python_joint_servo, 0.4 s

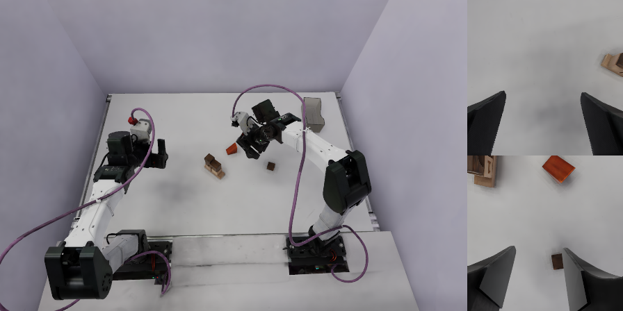R joints 29 99 79 -42 -14 -27, 340 -93 134, 28 44 -85, 85 -52 2, 55. L joints -1 59 41 -18 13 4, 310 263 168, 78 -25 -57, -25 -96 8, 91. Camera -166 18 952, 51 -4 -86, -4 -100 3
right.servo_j([0.499, 1.731, 1.385, -0.732, -0.247, -0.467])
right.gripper.move(0.055)
left.servo_j([-0.024, 1.037, 0.720, -0.310, 0.234, 0.063])
left.gripper.move(0.091)

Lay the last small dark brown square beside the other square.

right.servo_j([0.351, 1.682, 1.270, -0.770, -0.371, -0.718])
right.gripper.move(0.056)
